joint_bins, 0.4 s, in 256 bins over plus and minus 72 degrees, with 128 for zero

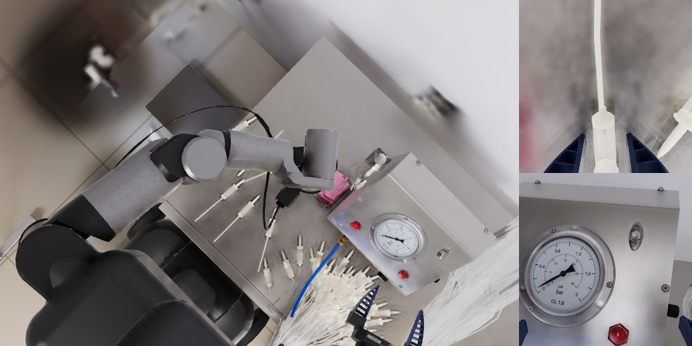R joints 29 -9 -32 -131 97 -50 34, 338 -326 210, 93 25 -28, 26 -97 -1, 102. L joints -82 14 -86 -44 -93 -66 33, 432 7 15, 0 0 -100, -14 99 0, 28. Camera 287 50 1232, 4 3 -100, 70 -71 1

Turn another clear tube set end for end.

128 128 128 128 128 128 128 255 128 128 128 128 128 128 127 26
